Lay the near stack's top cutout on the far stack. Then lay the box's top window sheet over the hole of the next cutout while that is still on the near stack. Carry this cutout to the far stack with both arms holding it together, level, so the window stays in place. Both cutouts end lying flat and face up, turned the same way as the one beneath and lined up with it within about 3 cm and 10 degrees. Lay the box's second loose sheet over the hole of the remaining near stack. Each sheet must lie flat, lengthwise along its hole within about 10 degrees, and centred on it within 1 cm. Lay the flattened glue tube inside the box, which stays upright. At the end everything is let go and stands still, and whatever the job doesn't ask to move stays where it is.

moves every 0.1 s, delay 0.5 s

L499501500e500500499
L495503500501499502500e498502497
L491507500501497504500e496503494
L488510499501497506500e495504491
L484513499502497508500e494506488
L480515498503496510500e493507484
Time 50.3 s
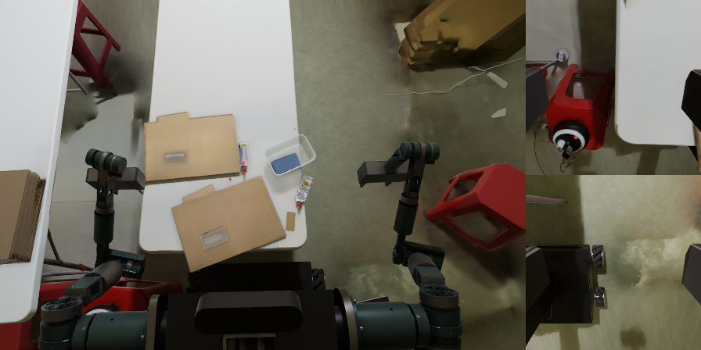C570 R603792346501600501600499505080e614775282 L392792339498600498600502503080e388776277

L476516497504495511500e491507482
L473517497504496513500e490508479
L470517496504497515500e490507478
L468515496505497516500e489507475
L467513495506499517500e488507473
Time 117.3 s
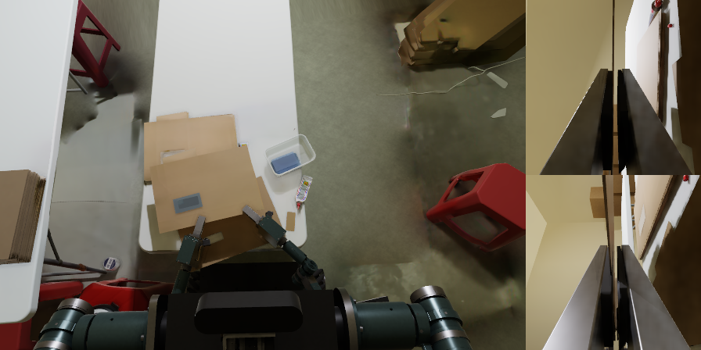C570 R490798326426500567500600500001e580778202 L454798318525500597500600500002e370775198

R493499511 L493499512500501500499e489500515
R493499511 L493499512
R494500511500501500499 L493499512501501500499
R494500511 L494499512
R495500508e503504510 L495499510500501500499
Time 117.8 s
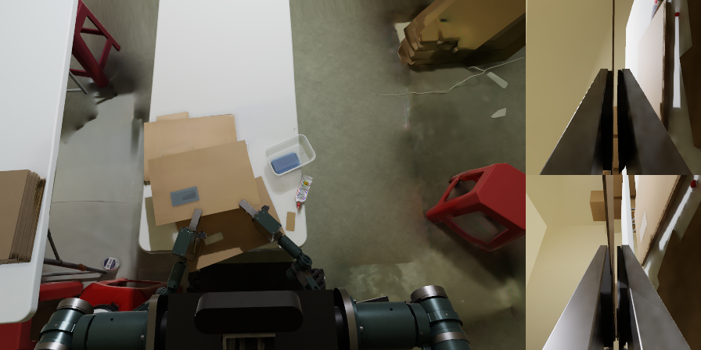C570 R487798331427500568500600500001e579780208 L451798324527501596500600500002e367776203

R495499508500501500499e504504511 L495499510
R493499509 L494500512500501500499
R493499511500501500499 L493500512
R493500511 L493499512500501500499
R493500511501501500499 L493499512500502500499e489497515
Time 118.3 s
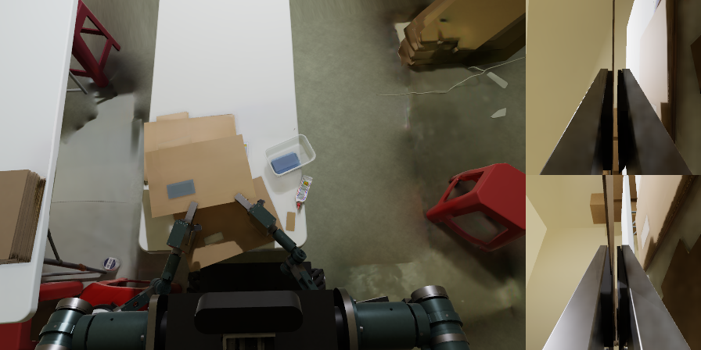C570 R483798337428500569500600500001e575780212 L447798331528500596500600500002e362776209

R494500511 L493499513e489497515
R494500511500502500499e500502512 L494500513
R495499509e503503511 L495500509
R493499507 L495499509500501500499
R494500510 L494499512
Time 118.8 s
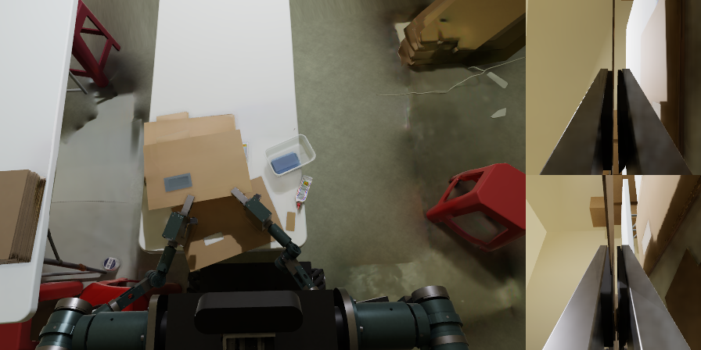C570 R480798342429500571500600500001e573781218 L443798337530501595500600500002e359775213

R494500511500501500499 L493499513500501500499
R493499511 L493499512
R493499511500501500499 L493500512500501500499
R494500511500502500499 L493500513501502500499e490495516
R494500511e496500512 L494499513e491495516
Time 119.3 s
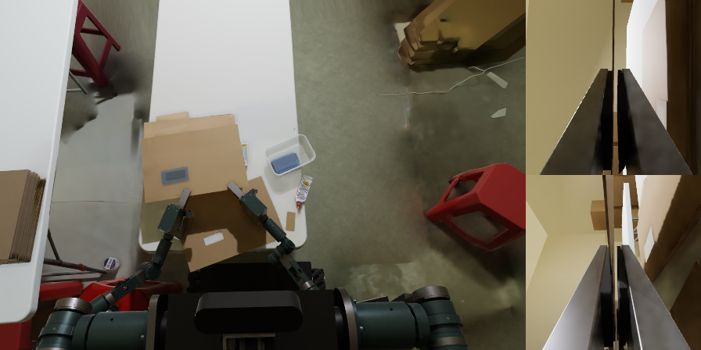C570 R477798348431500572500600500001e570781223 L440798343532501595499600500002e355774219

R495499509e502502512 L495499510
R494499508 L495499509
R494500510500501500499 L494499511500501500499
R493500511 L493499513
R493500511 L493499513500501500499
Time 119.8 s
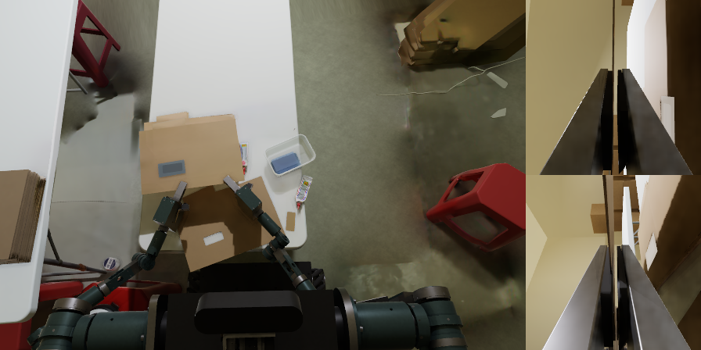C570 R473798353432500574500600500001e564780227 L436798349534500594500600500002e352773225

R494500511500501500499 L494499512
R494499511 L494499512500501500499
R493499511500502500499e498499513 L493500512
R495500509e501500512 L494499510500501500499
R496500509500499499499 L497500511499501499499
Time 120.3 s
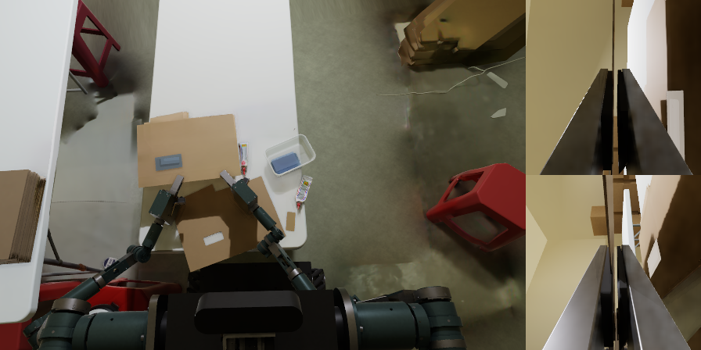C570 R470798359433500574500600500001e561779233 L433798355535500594499600500002e349771231

R498501512498500499499 L499501513498501498499
R499500511 L499501511
R498501510496500498499 L499504510496500498499
R499504510493500496499 L499507510493500497499
R499503508493499497499 L499507508492500496499
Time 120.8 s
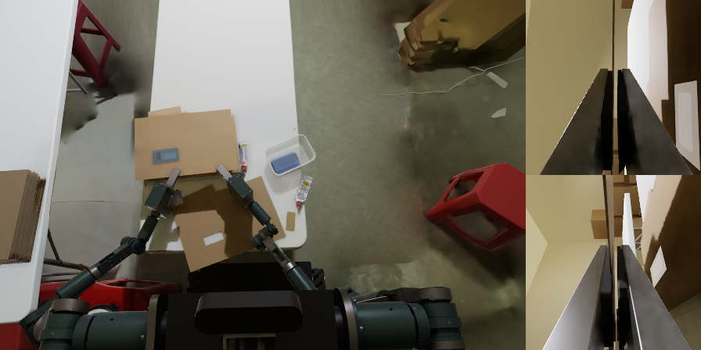C570 R467798364435500576500600499001e559778238 L430797361537501593499600500002e346769236

R499504506493499497499 L500507506492500496499
R499503504494500497499 L500506504494500497499
R499502502494500497499 L500505502494499497499
R500501500496500498499 L500504501496500498499
R500500500499499498499 L501502500498500498499
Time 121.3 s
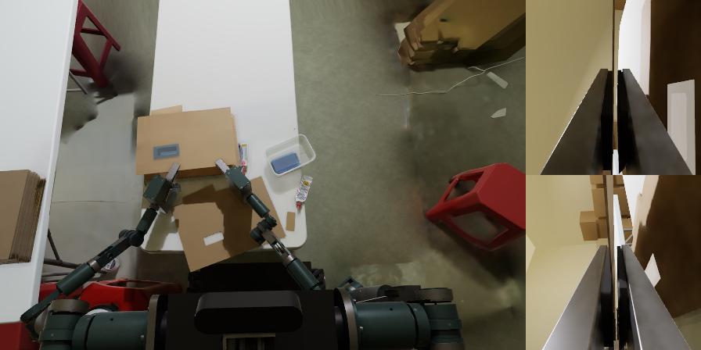C570 R466800369435510575504599491001e561779245 L428800367538507592504599491002e346769239

R500501500499500499521
R499499500500500500521
R500500500500500500507
hold
hold
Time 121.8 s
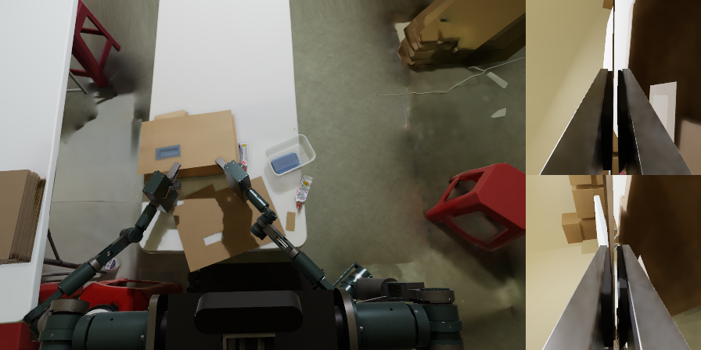C570 R466801371436521574509598480001e567780252 L428804368538515591509598480002e348770239

hold
R500499494500500500508
R501498488500500500508
R501498486
R501497487
R502497487e509504492
R502498486e509504492
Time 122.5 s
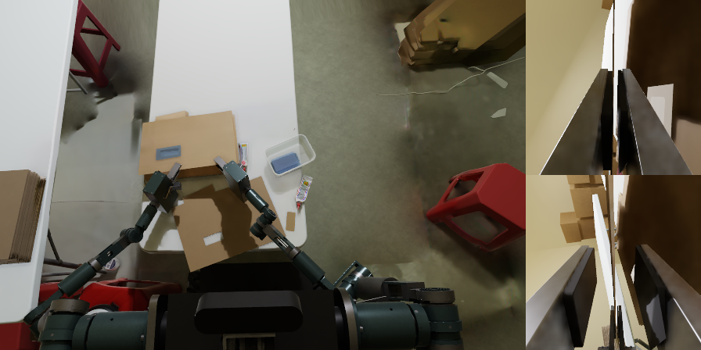C570 R465801370435521573509598480025e568781252 L429804368538515591510597480002e348770238

R501499487
R501494490503494497505 L500501500497500501514
R501489493507488493505 L500502500495500501510
R502492498506492495500 L499500500497500500500
R503494499506493495505 L500501500495500500516
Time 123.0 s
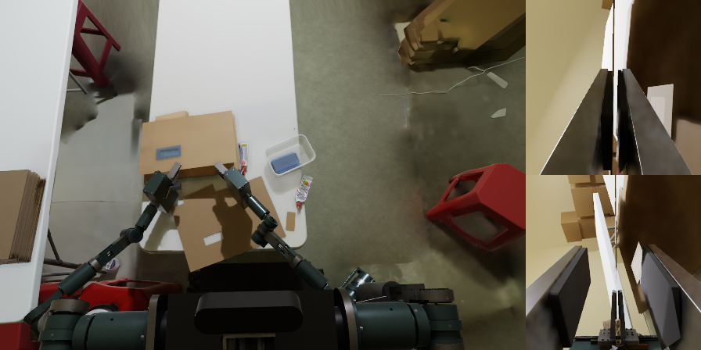C570 R466799364435521573509598480029e571782248 L429804368538515591510597480002e348770238

R502490496508489493505 L500503500491501501516
R504489498509487491506e550480560 L501503501490501501521
R504490498509486491505e547471563 L502505501490501501517
R505492500510486491506 L501503503491501502519
R505492502510487491505 L502504503492502502516
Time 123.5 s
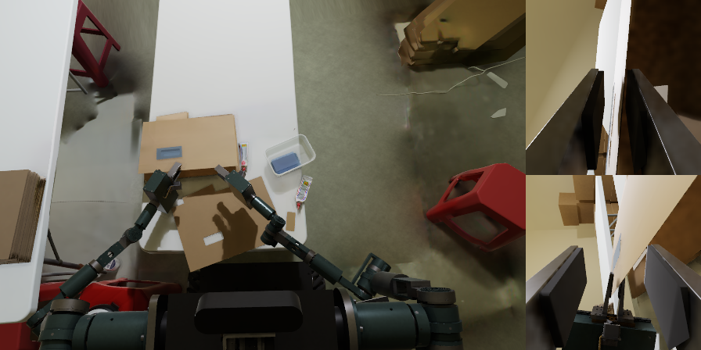C570 R466796359428521567518598489036e586783259 L429804368538521590509596474018e349770238

R507495502510487492500 L501502503494501501513
R509497503510487492500 L500501503495500501509
R512499505508489492506e520462534 L501500497497501501500
R513499506507490493506e517466528 L501499493
R512500506506492494500 L501501492e501506489
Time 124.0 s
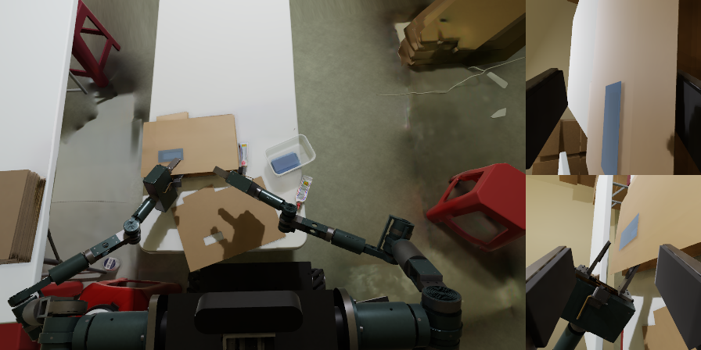C570 R467791357417522550532594511048e606772286 L429807369539538584508589456059e340761250

R512500507505493495500 L501500489e501507487
R513499506505493495500 L501500487
R514499507505493495500 L501501487
R511500506504494496500 L501501489
R511500506504495497500e506495501 L500498491503501502500
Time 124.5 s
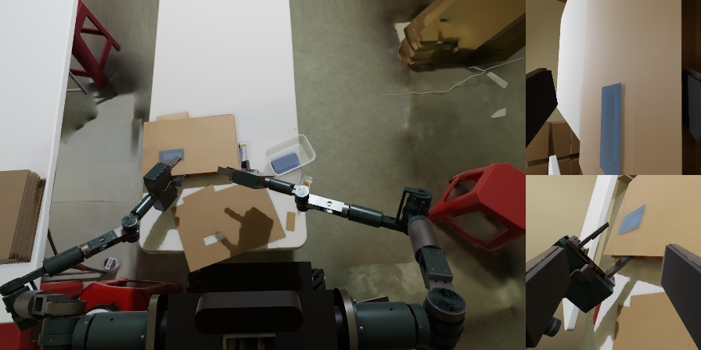C570 R472790358410527535538586533054e616754303 L430808368539543581506587451070e336755256

R513500505505494496500e506495501 L498495492507502504500
R514499508505494496500 L498496492508503504500
R512499507504494496500 L498497493507503503500
R512499506504494496507 L495496493507502504500
R513499507505493496507 L493495492508502505500
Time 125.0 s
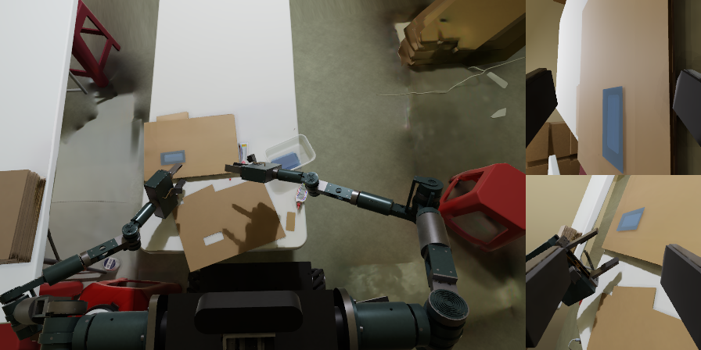C570 R478790361408531525540580545054e620745309 L431807361539543581505587451070e336757250

R513500507505492495500 L493494492508503505500
R510500505504495496500 L494496494506502504500e497497490
R506499505504496498500 L491498495504501501500
R505500502503495497500 L489497495505501499500
R505499503503496497500 L487497495505500499500
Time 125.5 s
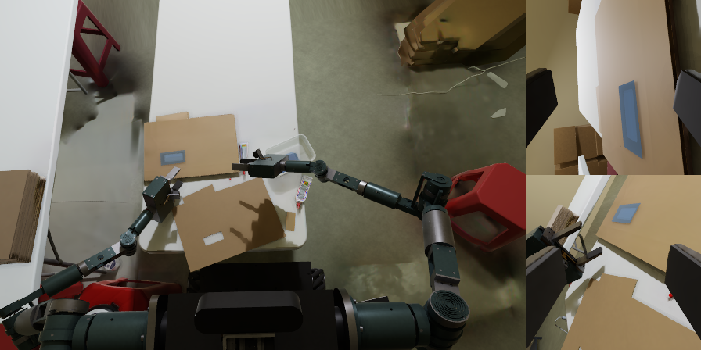C570 R485790363408536516539573557060e623741310 L429804358540534585495594465070e337759241

R505499503503496497500 L486497495505500499500
R505499503503496497500 L487497495505500499500
R505499503503496498500 L488498496504500500500
R503500502502497498500 L489498496504500499500
R501499501502497498500 L488497496503500499500
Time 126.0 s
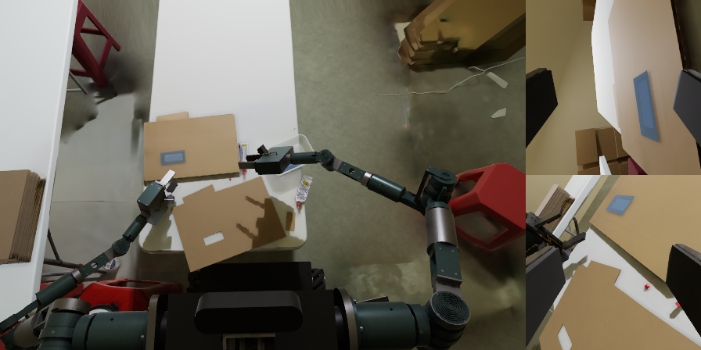C570 R489790366409541510537565566061e623737313 L425801354542525587491597477070e336759232

R501498501503496498500 L487497496503500499500
R501499501502497498500 L487497496504500498500e488484509
R501499501502497498500 L487498496503501498500e489484509
R501499501503497498500 L488497496503501499500
R501499501502497498500 L487497497503500499500
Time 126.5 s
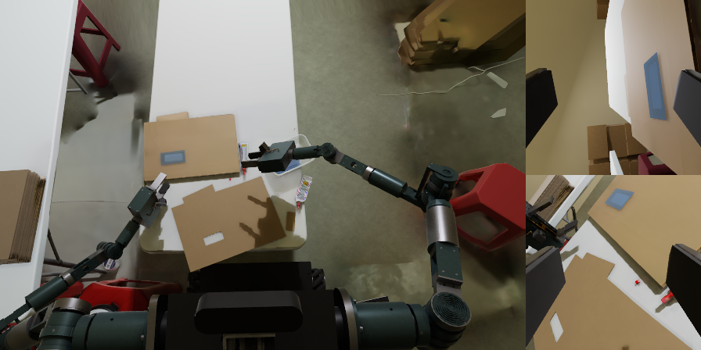C570 R492790367411545505535560572061e623734314 L419799352542516589493599485070e333755230

R501499500502497498500 L488498497503500499500
R501496501502497498500 L491494498502500499500
R500494500502496498500 L493491498502500499500
R500493501503497498500 L493489499
R500493501502497498500 L493489499501500499500
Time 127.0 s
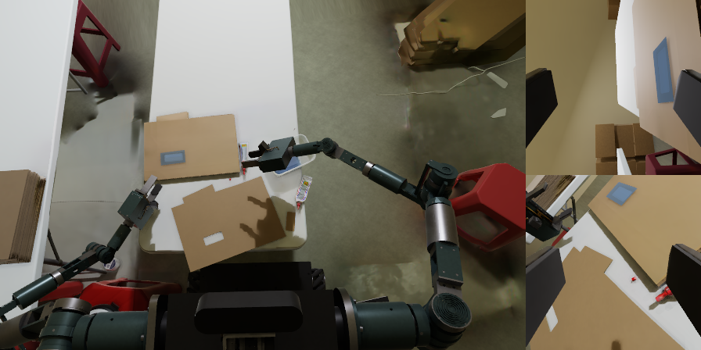C570 R492789367412548502532556577061e621731316 L412797350543509590496600492070e327747233

R500493500502496498500 L493488499502500499500
R500493500503497498500 L492489499502500499500
R500493500502497498500 L492489499502500499500e494486507
R500494500502497498500 L494490499502500499500e494487507
R499496500 L498495500
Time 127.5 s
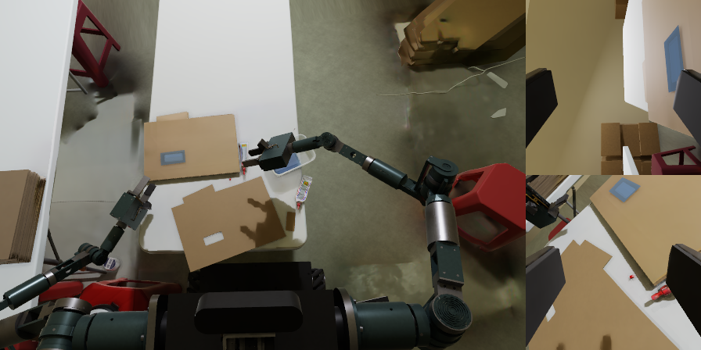C570 R492787367414551498529551581061e620728317 L407793348544504590498600496070e324742234

hold
hold
hold
hold
R502502501502498499500e499501500
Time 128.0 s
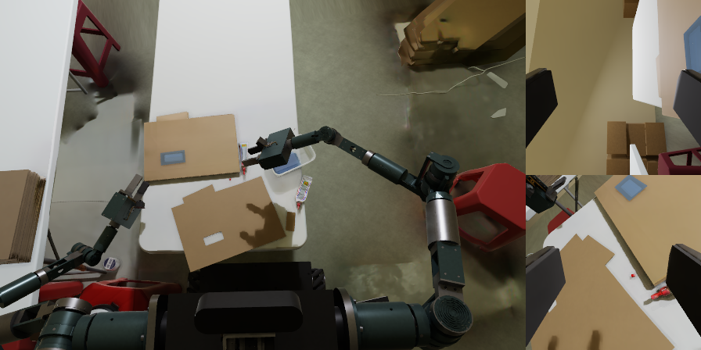C570 R492783367416554495526547584061e619724319 L404787348543500590500600501070e322736236

R506506503507494496500e496501501
R511510507513488493500e493500502
R517514510517483490500e489499503
R524519512519480488500e488500503
R531522513518478486500e487500503
R537523514516478484500e486499503
R541522512514479484500e486499503
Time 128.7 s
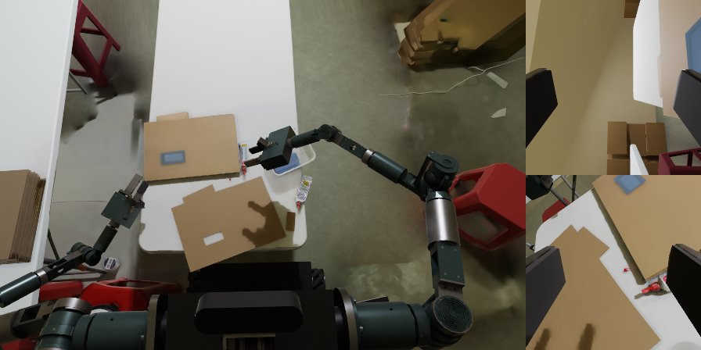C570 R495786368419559494521539590061e617724319 L404786348543499590500600501070e321736236

R539518509510480486500e487499502
R536515506506483487500e487499502
R528510505503488490500e490499502
R516505502501493495500e494500501
R504501501e499500500
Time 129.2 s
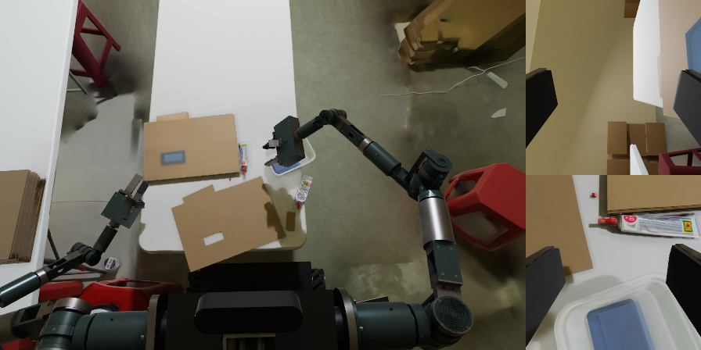C570 R512798374442580488486504599061e611724321 L404786348543499590500600501070e321736236

hold
hold
hold
hold
R500512501e495505499
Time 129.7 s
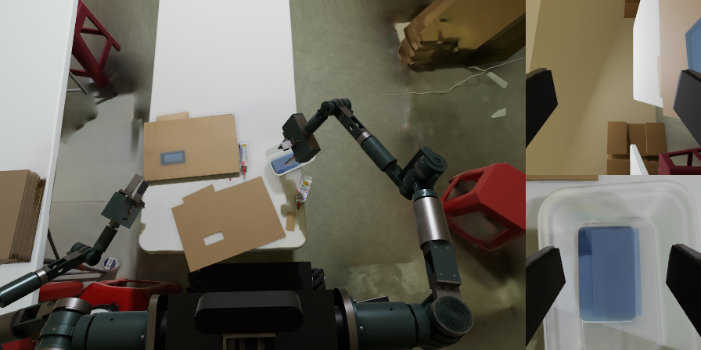C570 R526804377460590484462500593061e606723322 L404786348543499590500600501070e321736236

R500535502e482515497
R499539499499499499500e479516497
R499520497e487508498
R498503499
hold
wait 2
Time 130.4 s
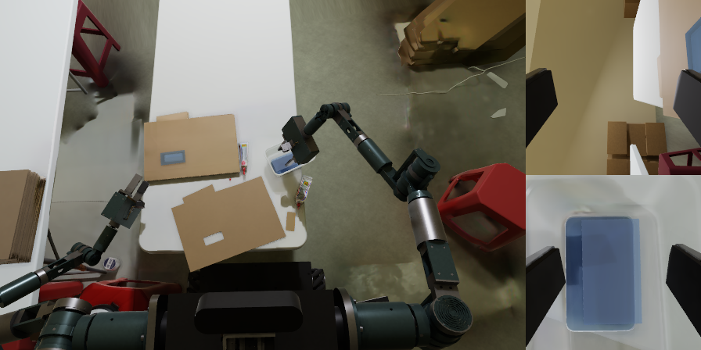C570 R527813378461591484462500592061e602726321 L404786348543499590500600501070e321736236

R500502500
R499503499
R499503499
R499503500
R499503499
R499503499
R500502500
R500502499
R500502499
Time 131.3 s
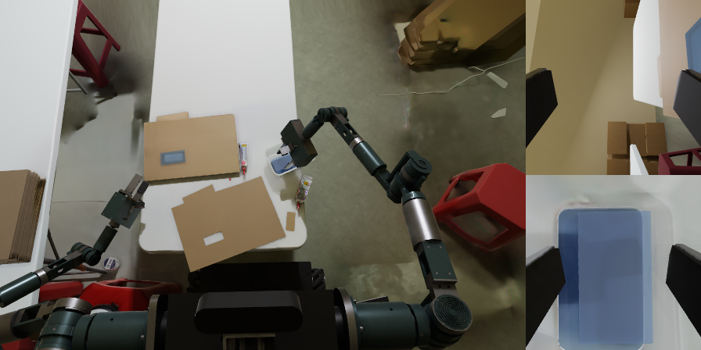C570 R526817377461591483461501592061e599728320 L404786348543499590500600501070e321736236

R500502500
R500502500
R500502500
R500503500
R499502500
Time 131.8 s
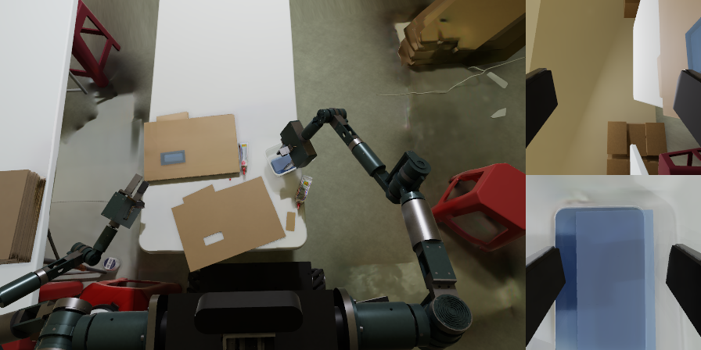C570 R526818377461591483461501592061e598729320 L404786348543499590500600501070e321736236

R500502500
R500502500
hold
hold
hold
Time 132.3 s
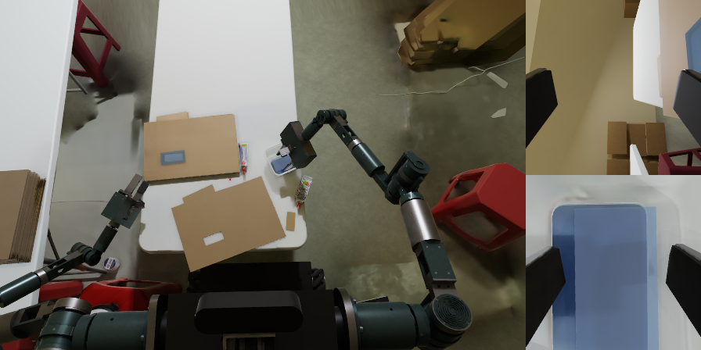C570 R526819377461591483461501592061e598729320 L404786348543499590500600501070e321736236

hold
R500501500
R500503500
R500502500500500500488
R500500500500500500488
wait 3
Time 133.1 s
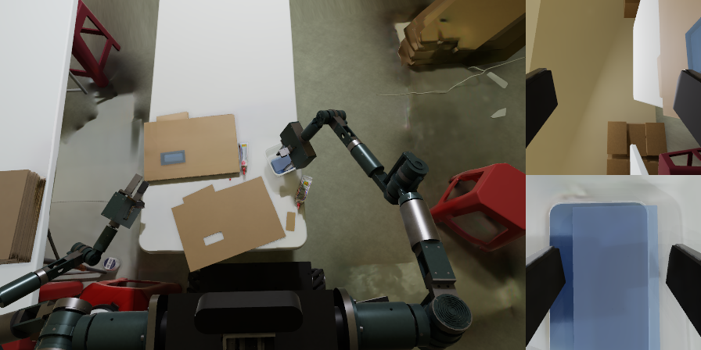C570 R526820377461591483461501592061e597730320 L404786348543499590500600501070e321736236

hold
R502498500
R504496501
R503492502
R503488501
R503486501
R504487502
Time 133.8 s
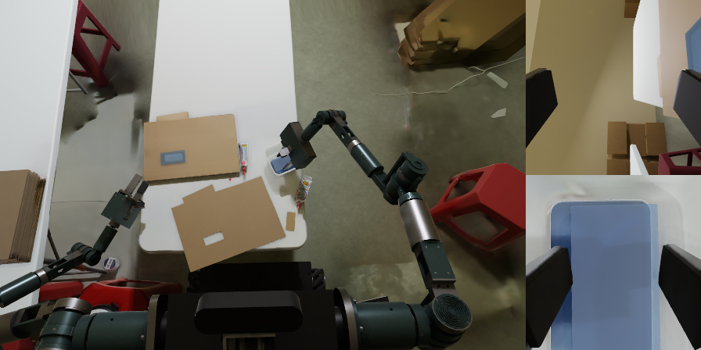C570 R525820377461591483461501592051e597730320 L404786348543499590500600501070e321736236

R503490502
R501490501
R500487500
R501486500
R501486501
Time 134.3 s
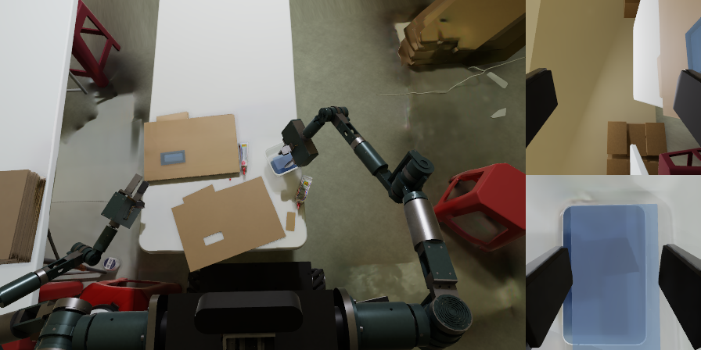C570 R527815377461591483461501592051e600728321 L404786348543499590500600501070e321736236

R501486501
R500486500
R500486501
R501486501
R501486500
